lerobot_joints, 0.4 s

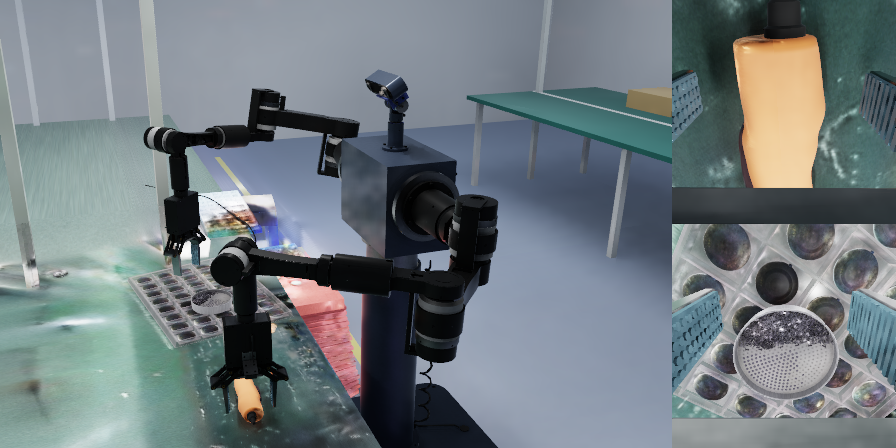R joints 10 75 -50 96 98 81, 561 -208 115, 0 0 -100, -71 -70 0, 70. L joints -3 42 -79 88 -92 65, 516 347 25, 0 0 -100, 99 -11 0, 84. Torso joints 54. Base. Camera 750 1530 862, -31 -89 -34, -94 33 0
{"right_j1.pos": 10.2, "right_j2.pos": 75.1, "right_j3.pos": -50.5, "right_j4.pos": 96.0, "right_j5.pos": 98.2, "right_j6.pos": 81.4, "right_grip.pos": 83, "left_j1.pos": -2.7, "left_j2.pos": 42.3, "left_j3.pos": -79.1, "left_j4.pos": 88.5, "left_j5.pos": -92.2, "left_j6.pos": 65.0, "left_grip.pos": 100, "t1.pos": 54.0, "forward.pos": 0.0, "left.pos": 0.0, "turn_left.pos": 0.0}

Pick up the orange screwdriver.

{"right_j1.pos": 10.2, "right_j2.pos": 75.1, "right_j3.pos": -50.5, "right_j4.pos": 96.0, "right_j5.pos": 98.2, "right_j6.pos": 81.4, "right_grip.pos": 85, "left_j1.pos": -2.4, "left_j2.pos": 42.4, "left_j3.pos": -78.4, "left_j4.pos": 88.5, "left_j5.pos": -92.2, "left_j6.pos": 65.7, "left_grip.pos": 19, "t1.pos": 54.0, "forward.pos": 0.0, "left.pos": 0.0, "turn_left.pos": 0.0}
